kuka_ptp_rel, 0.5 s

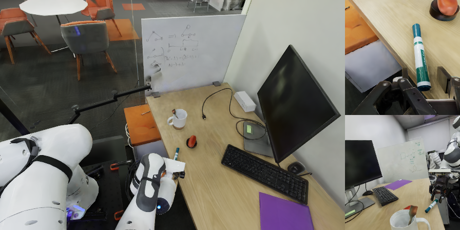R joints -82 80 41 -145 -17 192 75, 436 66 18, 43 67 -61, 85 -53 1, 48. Camera 230 -324 892, 27 62 -74, 95 -31 8

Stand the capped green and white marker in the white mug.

PTP_REL {A1 -0.12, A2 -0.42, A3 0.21, A4 -0.38, A5 -0.01, A6 0.00, A7 0.85}
GRIP(0.4)
